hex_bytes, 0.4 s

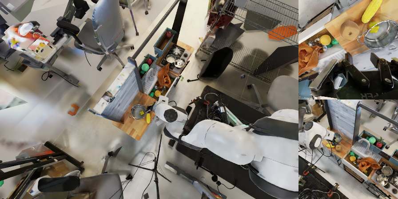R 16 868 194, -26 90 36, -86 -5 -51, 60. Camera 1152, 0 96 27, 100 0 0

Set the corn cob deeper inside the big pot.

A1F92B83E8A083B8DA541
